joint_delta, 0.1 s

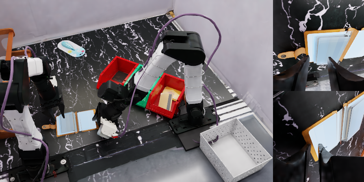R joints 71 98 38 9 -9 -90, 141 64 18, 6 65 -76, 25 73 64, 14. L joints -18 92 53 -52 9 -14, 201 202 42, -5 -14 -99, -6 -99 14, 31. Camera -579 169 964, 63 -24 -74, -36 -93 0

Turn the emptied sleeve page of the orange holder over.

R500500500500500500499 L549495476530613572499
